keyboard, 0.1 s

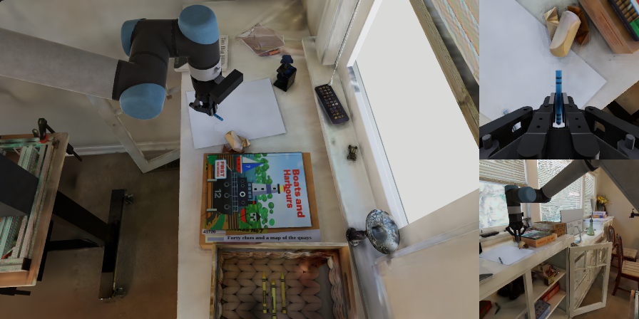R -86 704 514, 0 100 0, -63 0 -78, 7. Camera 800, -1 89 45, 100 1 0

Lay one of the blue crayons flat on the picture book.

> d7 r1 s24 q1 x7
